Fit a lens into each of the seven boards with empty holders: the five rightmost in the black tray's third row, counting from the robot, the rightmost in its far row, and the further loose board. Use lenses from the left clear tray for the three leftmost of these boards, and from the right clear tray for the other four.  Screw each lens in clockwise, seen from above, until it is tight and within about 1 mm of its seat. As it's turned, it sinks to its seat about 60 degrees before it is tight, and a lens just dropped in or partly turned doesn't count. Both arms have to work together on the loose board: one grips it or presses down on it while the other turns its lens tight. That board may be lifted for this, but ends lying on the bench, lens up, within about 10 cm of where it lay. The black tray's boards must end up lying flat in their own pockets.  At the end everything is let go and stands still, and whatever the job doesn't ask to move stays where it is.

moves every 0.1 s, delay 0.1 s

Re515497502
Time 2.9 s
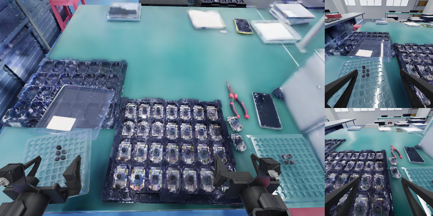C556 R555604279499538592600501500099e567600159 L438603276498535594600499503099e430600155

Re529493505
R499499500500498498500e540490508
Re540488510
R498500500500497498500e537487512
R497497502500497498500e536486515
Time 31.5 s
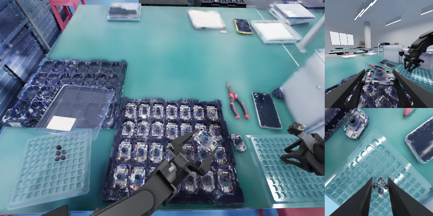C556 R606624285476594523569500573035e623532214 L535596287571474565567501426064e437576226

hold
hold
hold
R500500500500500500495
R500500500500501500495
R500500500500501500490
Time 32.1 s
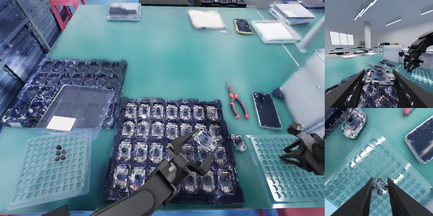C556 R606624285476594523569500572032e622532215 L535596287571474565567501426064e437576226

R499500499500500501490
R499499500500500501490
R501499500500500500490
R501499500501500500491
R501499501501500500493
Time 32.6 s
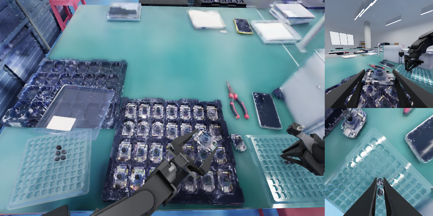C556 R606625285476594523569500572013e622532215 L535596287571474565567501426064e437576226

R500499500500500500494
R501499500500500500495
R501499500500500500495
R501499500500500500505
hold
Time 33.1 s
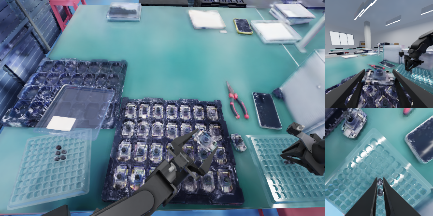C556 R606625285476594524569500572012e622532215 L535596287571474565567501426064e437576226

hold
hold
R501497502
R502495503
R504494505
R505491507
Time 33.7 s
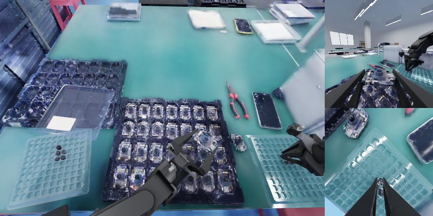C556 R606625285475594523568501573012e622532215 L535596287571474565567501426064e437576226

R507488509
R506486510
R506482510
R505479509
R495473507502498500500
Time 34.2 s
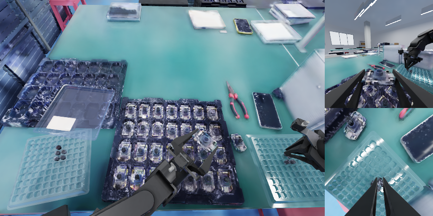C556 R607621287475594522568501573012e623530215 L535596287571474565567501426064e437576226

R488468504502496500500
R473461503502491501500
R462458505503488502500
R453453506503485503500
R452452504502484502500
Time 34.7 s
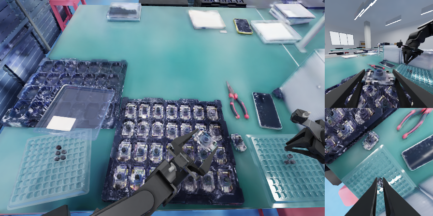C556 R597607287474595518559501581012e625525214 L535596287571474565567501426064e437576226

R453451505503484501500
R451452504503484501500
R448453504503484502500
R444454504503483502500
R445470504502483502500
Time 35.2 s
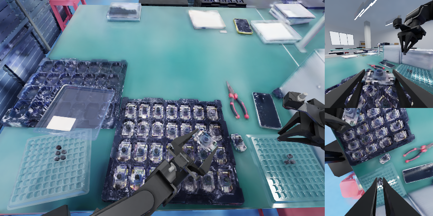C556 R577587286470595511538501593012e624519217 L535596287571474565567501426064e437576226

R450486503502484501500
R465498501500489500500
R465500499500488500500
R464498500500488500500
R466497502501489500500
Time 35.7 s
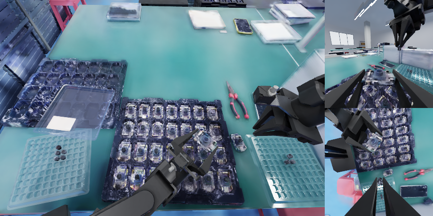C556 R558582286466594505517501599012e617518225 L535596287571474565567501426064e437576226

R464497502501489500500
R465498502501488500500
R468498502501489500500
R471498503501491500500
R477498503501493499500
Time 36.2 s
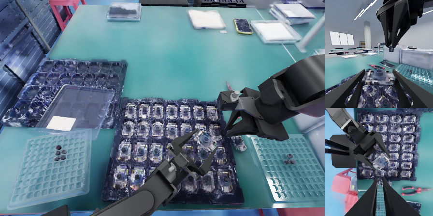C556 R542581285465594498498501600012e609519234 L535596287571474565567501426064e437576226

R478498504501493499500
R484498503501495499500
R490502504501497499500
R493505503500497499500
R489507503
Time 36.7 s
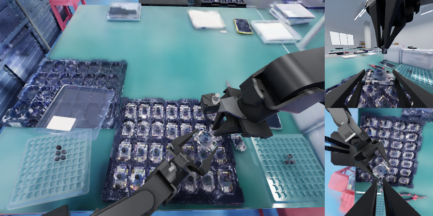C556 R535582285466594496489500599012e604520238 L535596287571474565567501426064e437576226

R489507502500497500500
R493506500
R496508500
R497509500
R497507501
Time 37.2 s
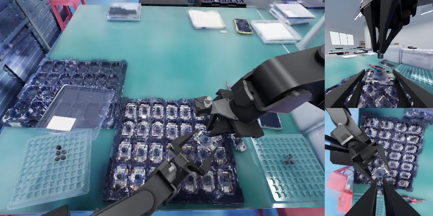C556 R533584285466594495486500599012e601521239 L535596287571474565567501426064e437576226

R497506501
R496504501
R496503500
R496502501
R496501501
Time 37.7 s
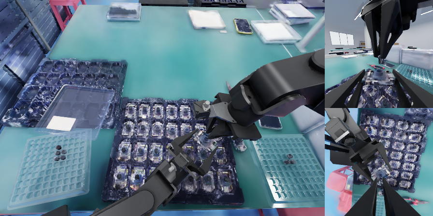C556 R533586285467594495486500599012e601522239 L535596287571474565567501426064e437576226

R496501501
R496500501
R496500501
R498499502
hold
hold
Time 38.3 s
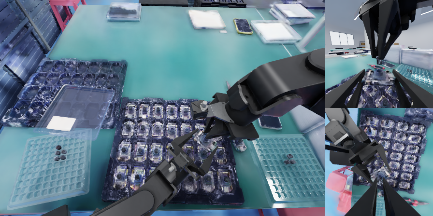C556 R532587285466594495486500599012e600523240 L535596287571474565567501426064e437576226

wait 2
R500502499
R499504497
R499505497
R499505497
R499504499
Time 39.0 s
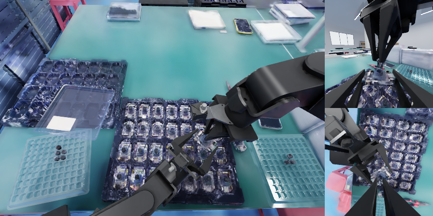C556 R532588285467594495486500599012e600524240 L535596287571474565567501426064e437576226

R499504499
R499504499
R499504499
R500504500
R500505500
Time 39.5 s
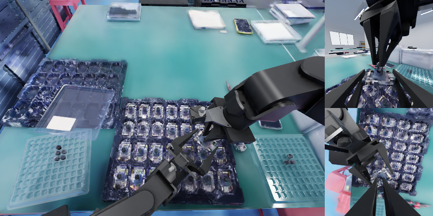C556 R532590285466594495486500599012e600525240 L535596287571474565567501426064e437576226

R500506499
R500506499
R499503499
R500503499
R500503498
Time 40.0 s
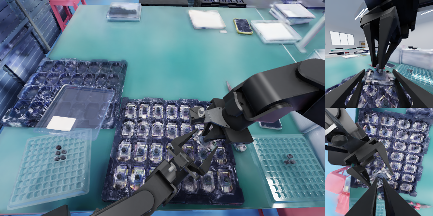C556 R532591285466594496486500599012e600526239 L535596287571474565568501426064e437576226

R500503498
R500503498
R500503498
R500503498
R500502498
R500502498
R500501499
R500501499
R499502498500505500500
R500504496500509500500
R500504493499514500500 L501498499
R501503492499517501500 L504495498
R501502492500518501500 L504494498
R499502492499518501500 L504494498
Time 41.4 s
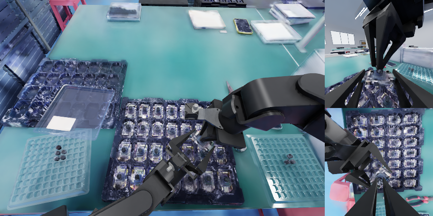C556 R530593286466594505510499599012e603528237 L534597288571476566569501427064e437576226

R499502491499517500500 L504494498
R499502491499518501500 L504494498
R499502491499518501500 L504494498
R499502491498517501500 L504494498
R499502491498517501500 L504494498
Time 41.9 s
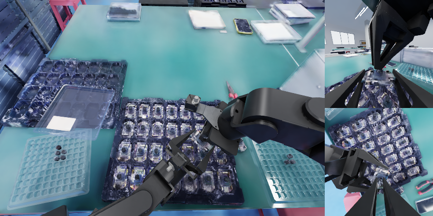C556 R530593287471594517546498589012e606532233 L534597288571476566569501427064e437576226

R499503491499517501500 L504495498
R499503491499517501500 L504495498
R499503491499517501500 L503495498
R499503492499517500500 L503496499
R498504492499517500500 L502497500
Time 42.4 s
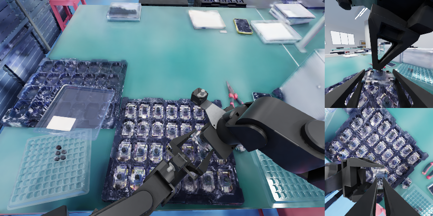C556 R532593287477594527574499567012e607537231 L534596288571475566568501427064e437576226

R495505493499517501500
R494505494499517501500
R494503495498517500500
R494502496498516500500
R495502498499516501500
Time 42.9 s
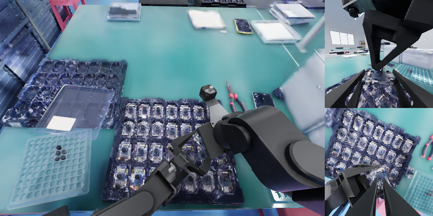C556 R533593287488594533593499536012e603541233 L535596287571475566568501427064e437576226

R496502499499517501500
R498502498499518500500e486498512
R500502498499518500500e487495512
R500502498499508499500
R499502498
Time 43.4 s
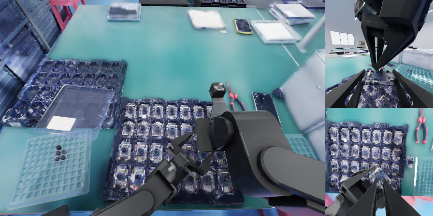C556 R533592287498594535600501504012e597542236 L535596288571474566568501427064e437576226

R500503498 L499502500
R500503498
R500503497
R500503497
R500503498
R500503498
R503497501499499499536
R506491505499499499536
R508488506500496499525 L498504501
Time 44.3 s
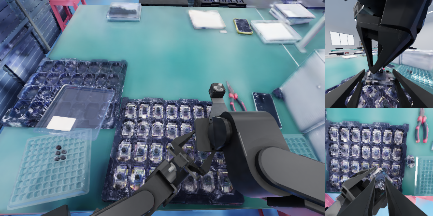C556 R533592287497594534600501505031e597542237 L536594287571473565567500426064e437576227

R510488505501493499506 L494507503
R510489504501488499500e517479496 L494509502
R512490506501485499500e520477494 L494509502
R512487508503483498500 L496508501
R509491506502483499500 L496507501
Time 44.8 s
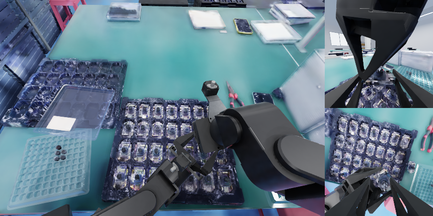C556 R531590287489594531596501528046e601537236 L537593287571472565567500426064e438576227

R511493506501484499500 L497506501
R514492509501485498500 L497505501
R515492509502485498500 L497504501
R514493508502485499500 L498503501
R515495506501485499500 L499501501
